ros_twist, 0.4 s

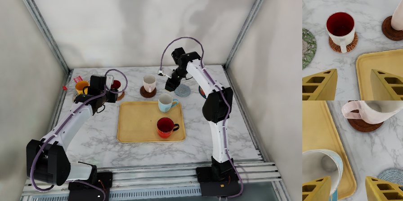R 446 -98 156, 13 37 -92, 94 -35 -1, 39. L 380 210 198, 71 -13 -69, -17 -99 2, 36. Camera -166 36 897, 57 -4 -82, -5 -100 1

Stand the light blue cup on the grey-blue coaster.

right_twist: {linear: {x: -0.001, y: 0.000, z: 0.000}, angular: {x: 0.00, y: -0.01, z: 0.00}}
right_gripper: {position: 0.038}
left_twist: {linear: {x: -0.127, y: 0.138, z: -0.002}, angular: {x: 0.01, y: -0.04, z: 0.19}}
left_gripper: {position: 0.036}
